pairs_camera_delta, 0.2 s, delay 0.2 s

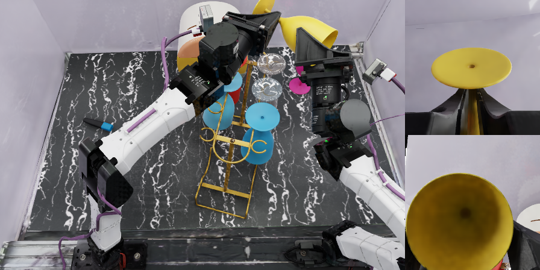R 220 -197 690, 2 -100 7, 43 7 90, 86. L 154 -257 720, 47 -80 38, -5 -46 -89, 11. Camera 951, -3 -51 -86

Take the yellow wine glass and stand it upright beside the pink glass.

R: grip=-9 | L: position x=+0 y=+0 z=-1 rotation rx=+0.2 ry=+0.0 rz=+0.2 grip=-11
